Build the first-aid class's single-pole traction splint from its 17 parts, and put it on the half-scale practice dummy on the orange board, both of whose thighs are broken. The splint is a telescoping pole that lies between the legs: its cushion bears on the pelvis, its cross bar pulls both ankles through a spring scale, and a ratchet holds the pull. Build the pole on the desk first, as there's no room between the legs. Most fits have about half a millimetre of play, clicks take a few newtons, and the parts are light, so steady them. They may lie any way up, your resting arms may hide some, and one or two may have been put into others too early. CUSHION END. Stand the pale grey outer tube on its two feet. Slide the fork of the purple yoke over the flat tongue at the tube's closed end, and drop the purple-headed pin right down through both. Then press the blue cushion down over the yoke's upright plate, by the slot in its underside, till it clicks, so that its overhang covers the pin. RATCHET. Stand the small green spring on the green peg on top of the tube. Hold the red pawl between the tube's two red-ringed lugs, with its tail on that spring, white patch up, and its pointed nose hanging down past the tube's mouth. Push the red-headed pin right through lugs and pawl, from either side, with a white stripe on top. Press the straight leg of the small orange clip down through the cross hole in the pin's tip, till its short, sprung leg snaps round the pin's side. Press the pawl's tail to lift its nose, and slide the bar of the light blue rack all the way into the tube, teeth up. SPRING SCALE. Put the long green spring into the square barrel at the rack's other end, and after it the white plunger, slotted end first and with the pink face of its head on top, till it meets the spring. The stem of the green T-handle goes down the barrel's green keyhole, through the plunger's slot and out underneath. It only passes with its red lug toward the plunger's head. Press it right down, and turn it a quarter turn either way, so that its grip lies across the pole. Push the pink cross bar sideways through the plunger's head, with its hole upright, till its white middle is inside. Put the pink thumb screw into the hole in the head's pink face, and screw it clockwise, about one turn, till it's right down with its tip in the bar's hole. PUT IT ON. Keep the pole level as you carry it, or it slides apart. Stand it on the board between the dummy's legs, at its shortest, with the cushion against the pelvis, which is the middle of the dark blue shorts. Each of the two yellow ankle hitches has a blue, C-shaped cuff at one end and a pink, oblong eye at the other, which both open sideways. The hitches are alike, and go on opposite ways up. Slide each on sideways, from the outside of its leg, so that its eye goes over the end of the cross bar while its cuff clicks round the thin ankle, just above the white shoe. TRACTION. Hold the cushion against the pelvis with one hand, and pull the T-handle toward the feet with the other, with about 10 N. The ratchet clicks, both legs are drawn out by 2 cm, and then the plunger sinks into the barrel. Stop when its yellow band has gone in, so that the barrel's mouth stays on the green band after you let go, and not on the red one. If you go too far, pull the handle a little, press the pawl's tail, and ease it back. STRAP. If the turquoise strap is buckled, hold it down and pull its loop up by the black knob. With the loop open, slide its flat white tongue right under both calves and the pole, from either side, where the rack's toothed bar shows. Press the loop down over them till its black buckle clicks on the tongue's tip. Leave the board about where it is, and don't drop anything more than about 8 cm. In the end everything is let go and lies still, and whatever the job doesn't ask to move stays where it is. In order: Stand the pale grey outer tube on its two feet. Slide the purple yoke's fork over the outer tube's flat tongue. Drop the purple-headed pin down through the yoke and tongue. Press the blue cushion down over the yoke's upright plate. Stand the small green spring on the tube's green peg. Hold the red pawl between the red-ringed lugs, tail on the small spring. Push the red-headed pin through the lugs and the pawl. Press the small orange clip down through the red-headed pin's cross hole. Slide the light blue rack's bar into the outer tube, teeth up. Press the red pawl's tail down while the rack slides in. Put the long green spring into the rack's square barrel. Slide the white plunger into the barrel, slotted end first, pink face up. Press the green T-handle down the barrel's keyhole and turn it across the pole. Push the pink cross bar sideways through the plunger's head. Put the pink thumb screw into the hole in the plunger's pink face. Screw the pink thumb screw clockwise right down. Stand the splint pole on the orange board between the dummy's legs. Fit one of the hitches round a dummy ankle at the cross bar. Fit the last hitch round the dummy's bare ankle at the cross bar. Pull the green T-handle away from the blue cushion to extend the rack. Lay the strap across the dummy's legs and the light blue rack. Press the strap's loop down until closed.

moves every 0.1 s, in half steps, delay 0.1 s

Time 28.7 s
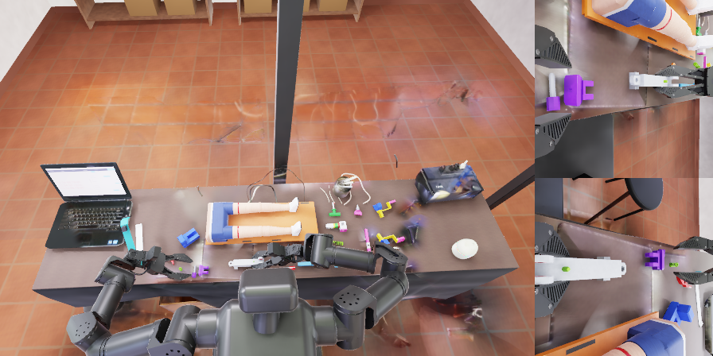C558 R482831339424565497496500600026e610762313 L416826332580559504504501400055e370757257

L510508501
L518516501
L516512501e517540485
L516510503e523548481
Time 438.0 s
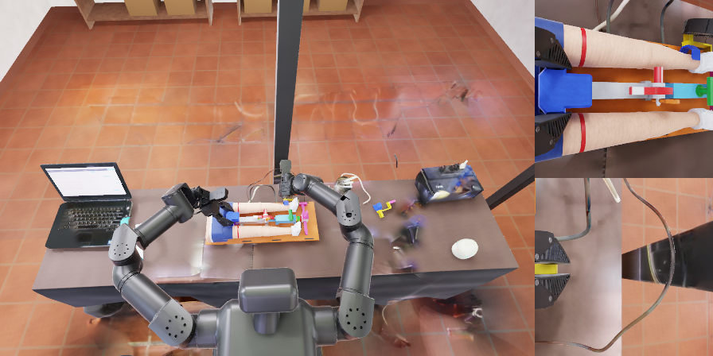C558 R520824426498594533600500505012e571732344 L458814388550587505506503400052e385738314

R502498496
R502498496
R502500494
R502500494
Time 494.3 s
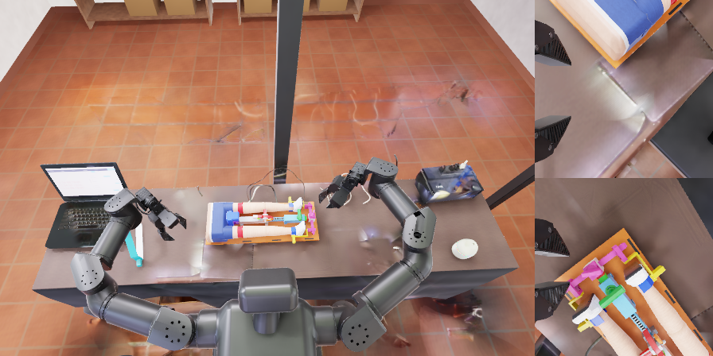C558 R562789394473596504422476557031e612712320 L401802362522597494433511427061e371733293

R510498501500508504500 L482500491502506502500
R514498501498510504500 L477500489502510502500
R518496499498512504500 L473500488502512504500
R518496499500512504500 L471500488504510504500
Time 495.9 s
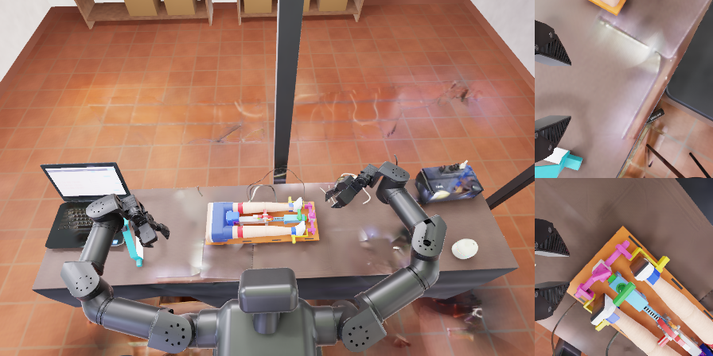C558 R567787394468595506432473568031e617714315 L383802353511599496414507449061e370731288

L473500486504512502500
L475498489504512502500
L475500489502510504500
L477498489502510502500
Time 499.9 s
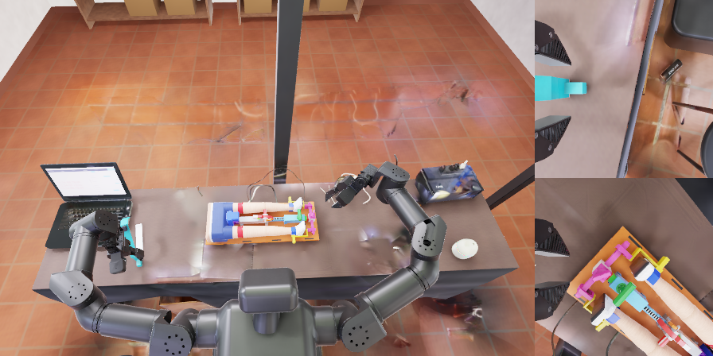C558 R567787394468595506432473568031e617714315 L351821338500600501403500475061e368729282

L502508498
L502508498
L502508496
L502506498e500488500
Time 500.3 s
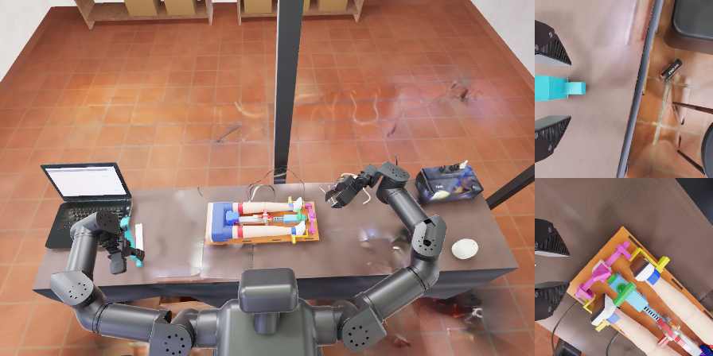C558 R567787394468595506432473568031e617714315 L352822338500600501403500475061e368729282

L500508498e500488500
L498504498
L500506498
L502506500
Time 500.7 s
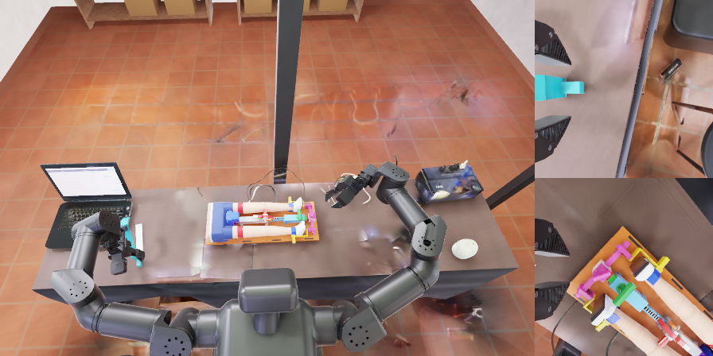C558 R567787394468595506432473568031e617714315 L351823338500600501403500475061e368728283

L502506498
L502504496
L502502498
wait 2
L502514498500500498470
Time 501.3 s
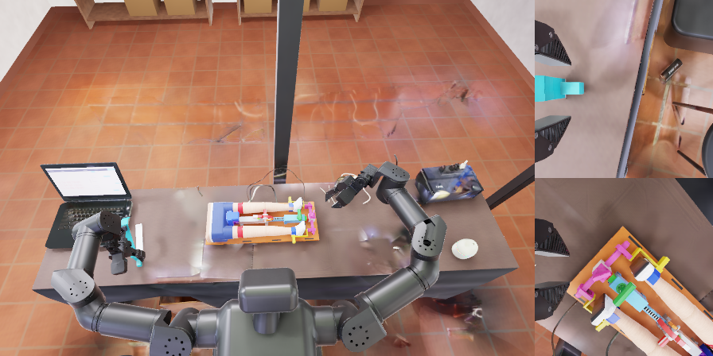C558 R567787394468595506432473568031e617714315 L352824338500600501403501475061e368728283

L504524500502498498470
L504520498500498500477
L502520498500500500491
L500526500
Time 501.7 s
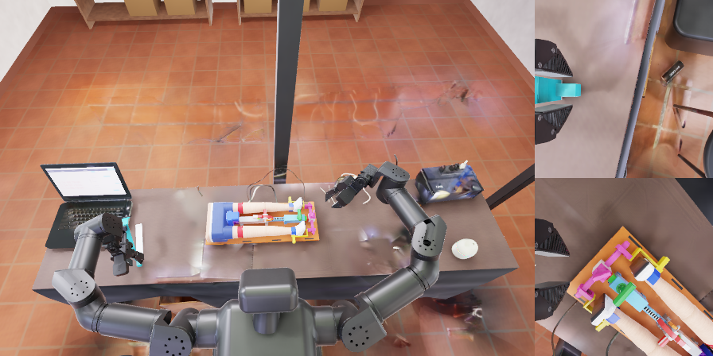C558 R567787394468595506432473568031e617714315 L352828338501600502403501474033e368729283

L502526498
L502526496
L500528500
L500526498
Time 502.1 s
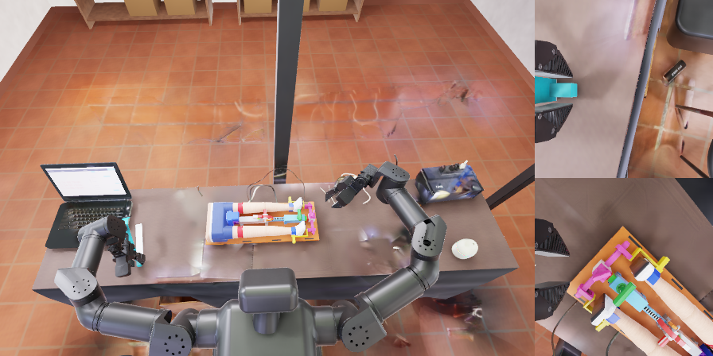C558 R567787394468595506432473568031e617714315 L352833339501600502403502475032e368730283

L500518498
L500512498
L500508500
L500506500
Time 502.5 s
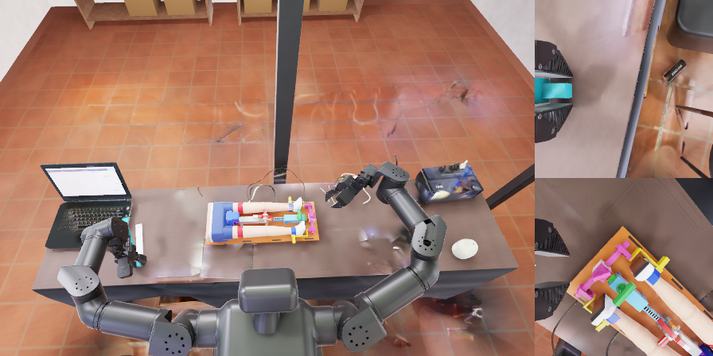C558 R567787394468595506432473568031e617714315 L352836338501600502403502475032e368731284

L498502500500500500484
L498500498500500500484
L500500498500500500488
L500500500500500500495e502492504
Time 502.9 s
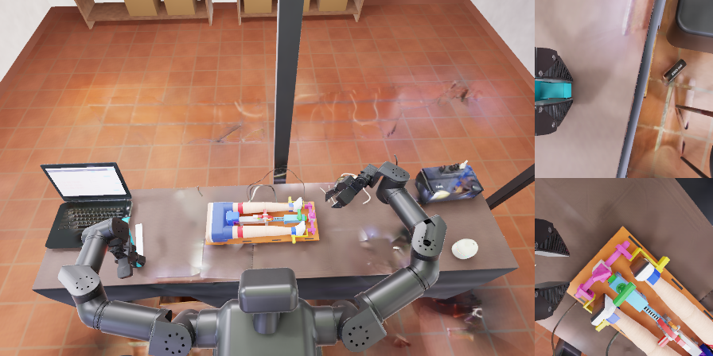C558 R567787394468595506432473568031e617714315 L352836338501600502403502475018e368730284

Le502492506
hold
hold
L500500500500500500491
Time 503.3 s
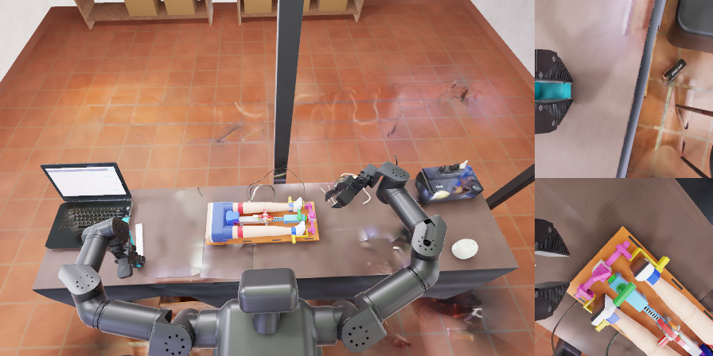C558 R567787394468595506432473568031e617714315 L352836338501600502403502475018e368730285

L500500498500500500491
L500500500500500500491
hold
hold
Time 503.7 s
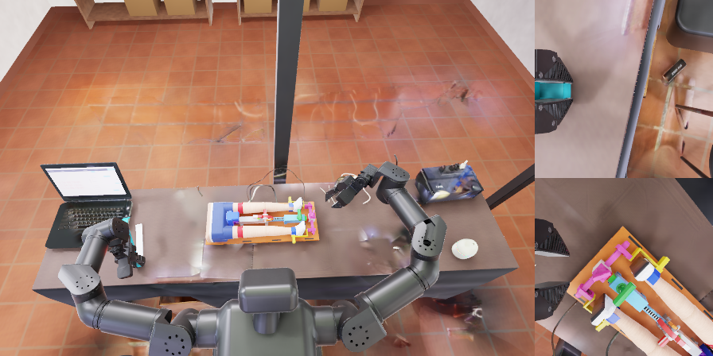C558 R567787394468595506432473568031e617714315 L352836338501600502403501475018e368730285

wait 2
L500496500
L500490500
L500476498
L500464498
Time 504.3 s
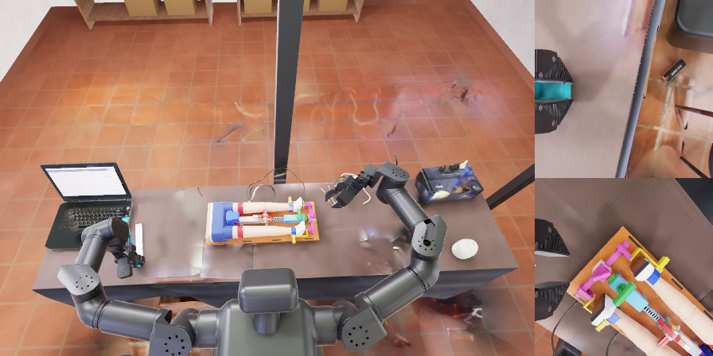C558 R567787394468595506432473568031e617714315 L352834338501600502403501475018e368730283

L501454490
L501450478
L503470486
L504488502
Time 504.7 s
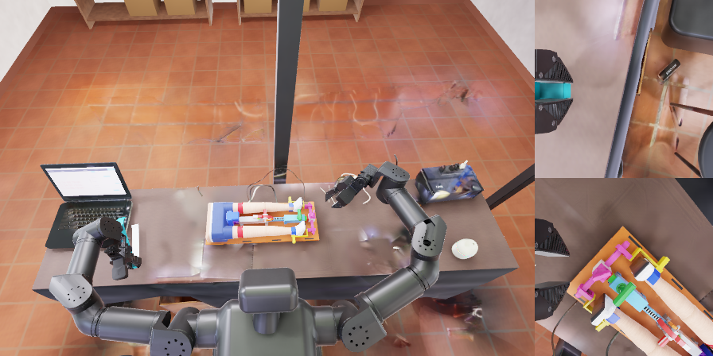C558 R567787394468595506432473568031e617714315 L352827334501600502403502474018e367730279

L502496504
hold
hold
L507494512502502500490e502496506
L530486540506510500490e503490514
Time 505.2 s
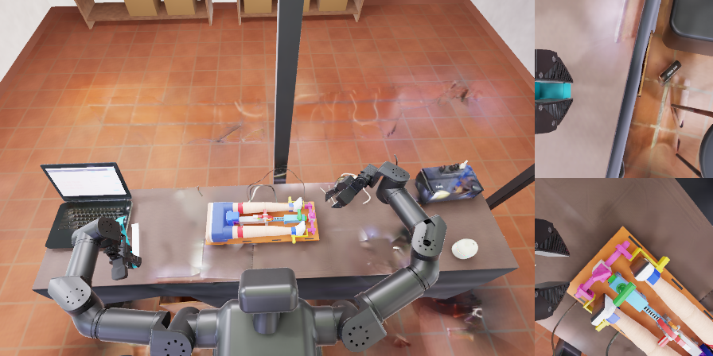C558 R567787394468595506432473568031e617714315 L353826335502600502403502475018e367729279

L564474576512518503490e507482524
L605464602518526501490e510474533
L644454612522532499490e514466541
L681446604520536499490e519460547
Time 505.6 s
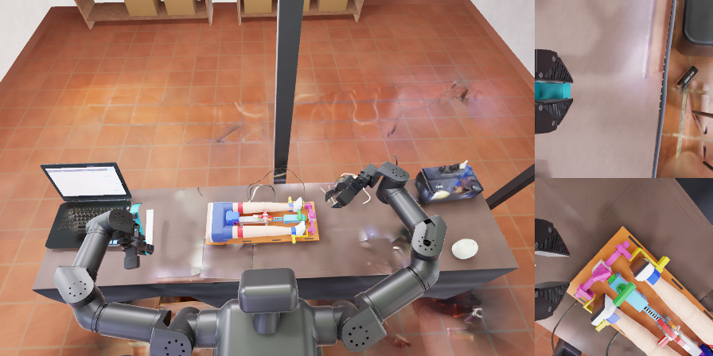C558 R567787394468595506432473568031e617714315 L373819354503599514400504491018e369725285

L712444578518538497490e525458555
L732450541514540495490e529456556
L737456495506538496490e535456558
L729464452500536498490e541456560
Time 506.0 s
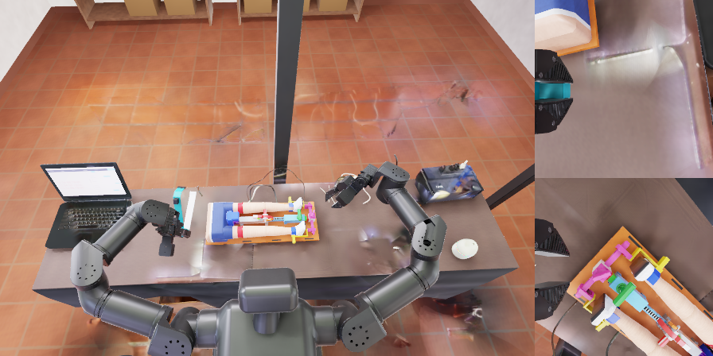C558 R567787394468595506432473568031e617714315 L418808364510597522402507517018e375716296

L705478407492534500490e545460557
L669488373488530503490e545462551
L628494357485526509490e546466547
L588498351483524513490e546472543
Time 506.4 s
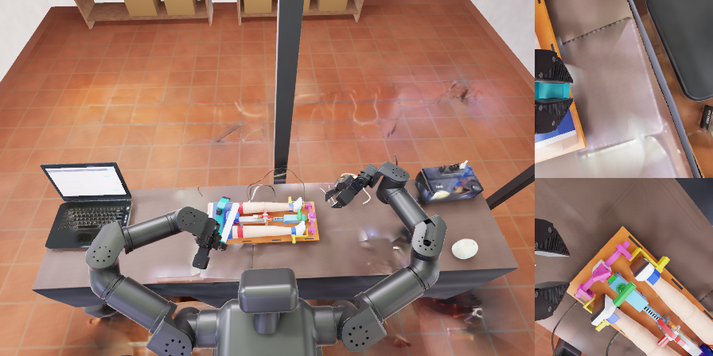C558 R567787394468595506432473568031e617714315 L454805342512599512407506535018e384708307

L556500361483520515490e542476536
L529500379485516515490e535482528
L511500408489512511490e527488520
L503500446494508508490e515492511
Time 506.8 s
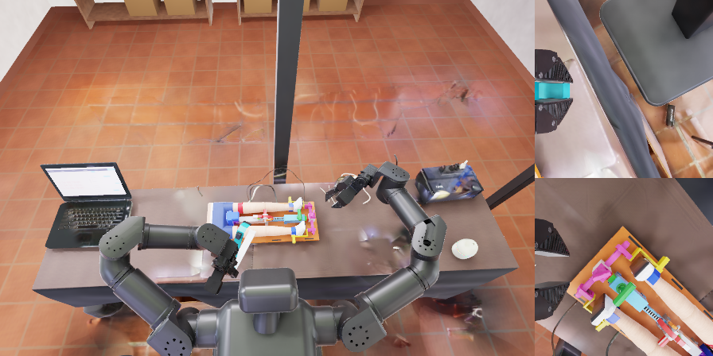C558 R567787394468595506432473568031e617714315 L462804317503600501411502545018e391704313

L499500480e506496504
hold
hold
hold
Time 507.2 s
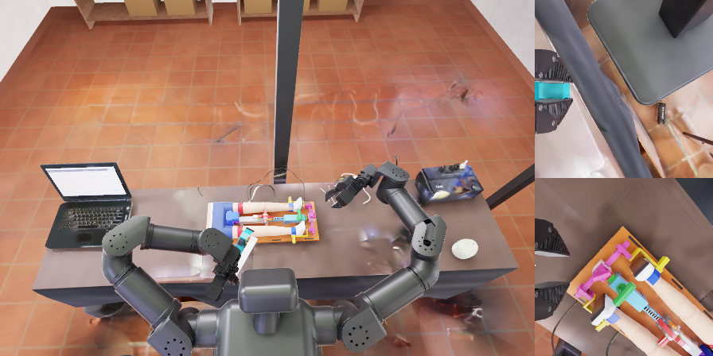C558 R567787394468595506432473568031e617714315 L461804315501600500411501546018e393704315

hold
L506504502500498500490e504504506
L523514511502494502490e519514525
L547526521504490502490e539528548
L571536520506486502490e559544563
L590540511504482500490e572562570
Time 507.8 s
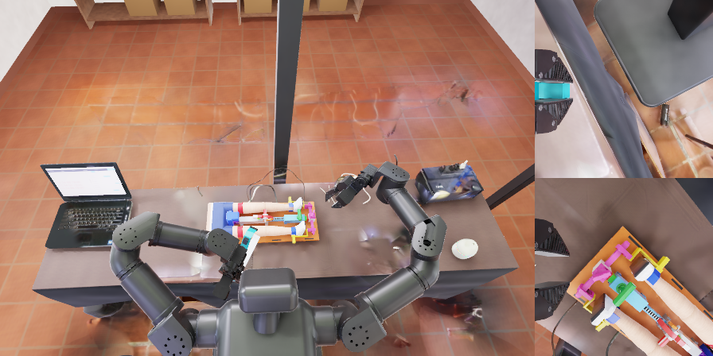C558 R567787394468595506432473568031e617714315 L470809318499600504408497539018e400710322

L605540494500480498490e578576568
L607534480496480496490e581582559
L602526468492482496490e574580544
L582518468492484496490e558568529
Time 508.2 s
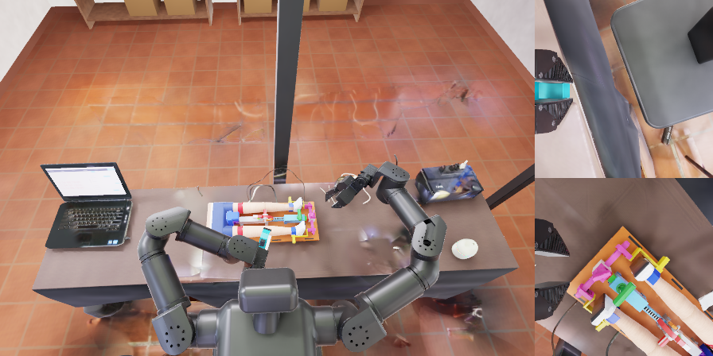C558 R567787394468595506432473568031e617714315 L490816316499600502403499526018e414722333

L553510477494490496490e535544514
L521504489e514518505
L506500498
hold
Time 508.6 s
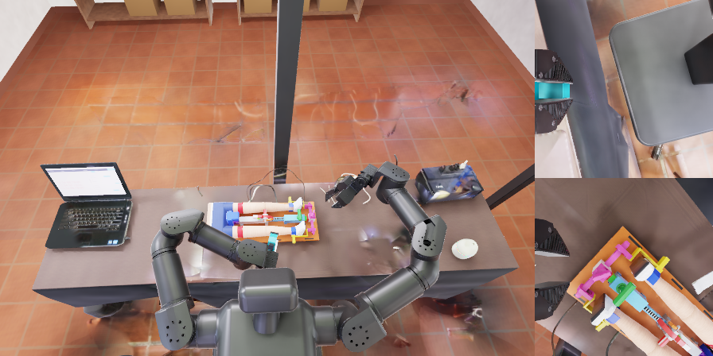C558 R567787394468595506432473568031e617714315 L497817312501600500402501522018e421730336

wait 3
L512506505500496500490e510506503
L540520510500484500490e538522510
L571534512498472500490e567540514
L588540507498466500490e583550513
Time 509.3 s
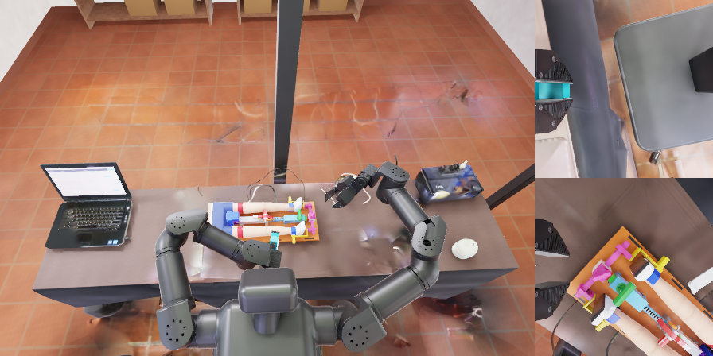C558 R567787394468595506432473568031e617714315 L504820314501600500401501511018e427733337

L582538502498468500490e580548506
L556526497498480500490e554534501
L524510499498492500490e522516499
L506502500
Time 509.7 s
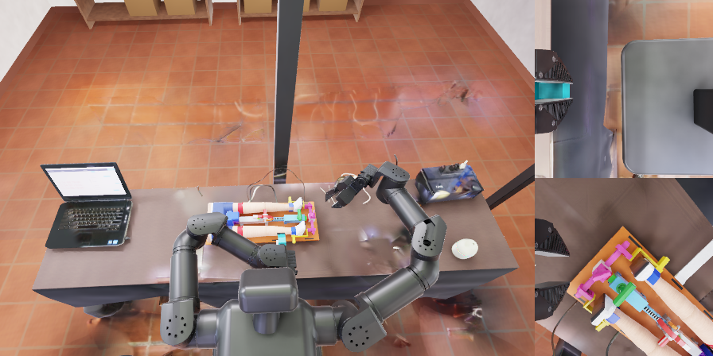C558 R567787394468595506432473568031e617714315 L516826314501600499400501495018e438740339

hold
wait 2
L500502502
L500506502
L500506502
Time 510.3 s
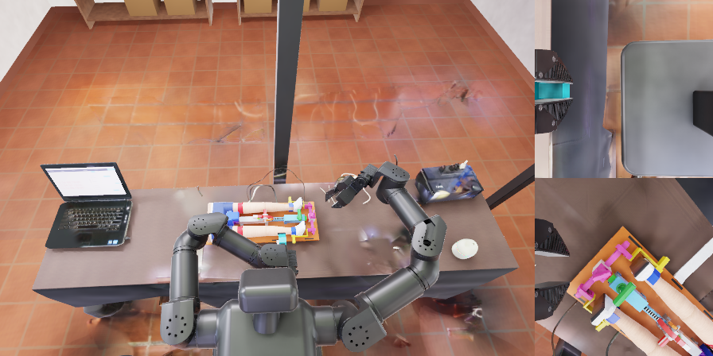C558 R567787394468595506432473568031e617714315 L516826315501600499400501495018e438740338

L500506502502500500490
L500506502e494526496
L500508502e492532496
L500508496
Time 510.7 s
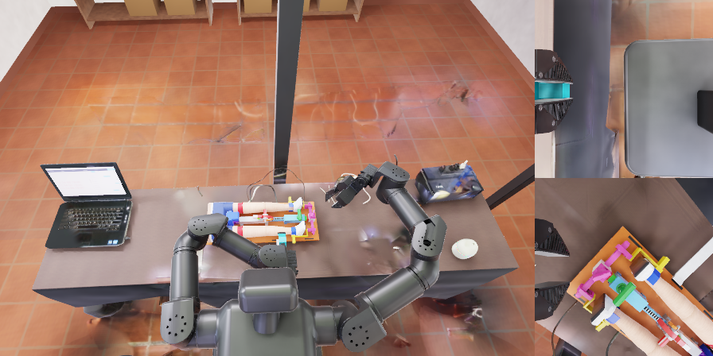C558 R567787394468595506432473568031e617714315 L516827315501600500400501495018e438743338

L502504500
L502504502
L500506502502500500490
L500506502e496524496
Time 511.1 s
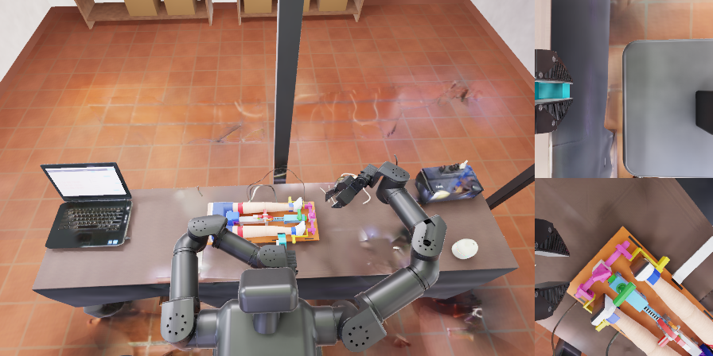C558 R567787394468595506432473568031e617714315 L516828316501600500400501495018e437745338

L502506500e494528494
L502504496
hold
hold
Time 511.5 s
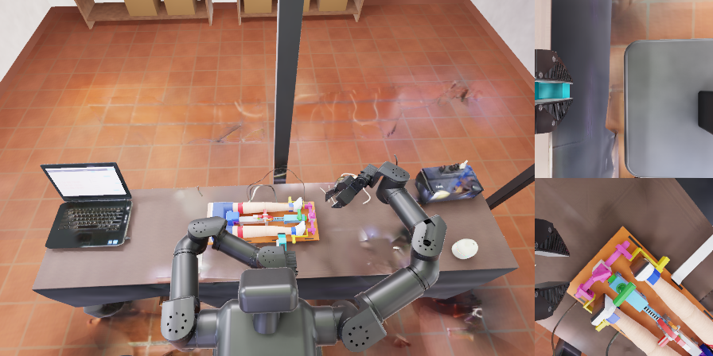C558 R567787394468595506432473568031e617714315 L516829316501600501400501495018e437748337

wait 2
L500500502
L500500504
L500500506
L500500506
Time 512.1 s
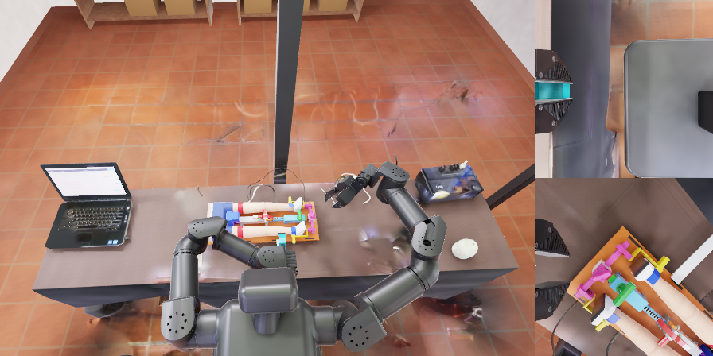C558 R567787394468595506432473568031e617714315 L516829316501600500400501495018e437748337

L500500508e492512496
L500500508e492514496
L500500506
L502500506
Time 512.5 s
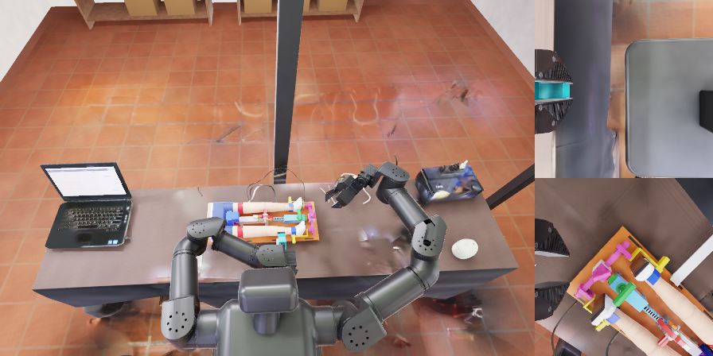C558 R567787394468595506432473568031e617714315 L516829317501600500400501495018e436750337

L500500508
L500500506
L502500508
L502500508
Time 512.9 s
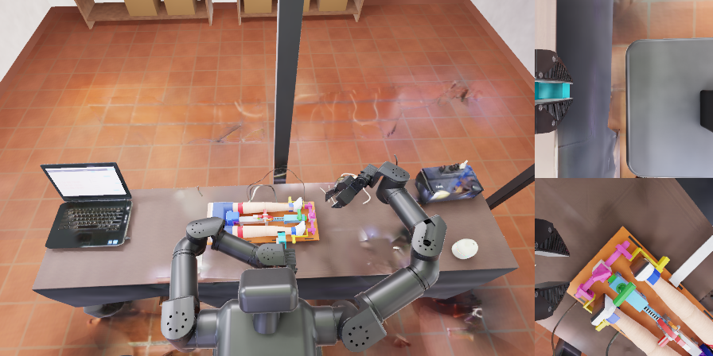C558 R567787394468595506432473568031e617714315 L516829318500600500400501495018e436750337

L502500508
L502498506
L502498508
L502498508e494508498
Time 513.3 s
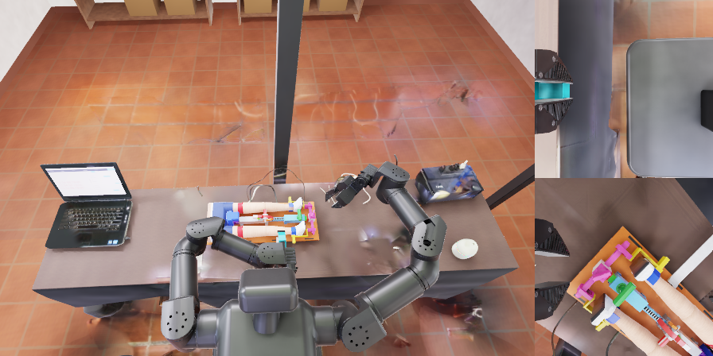C558 R567787394468595506432473568031e617714315 L516829319500600500400500495018e435750337

L501498510e494508498
L500500506
L500500508
L502500508
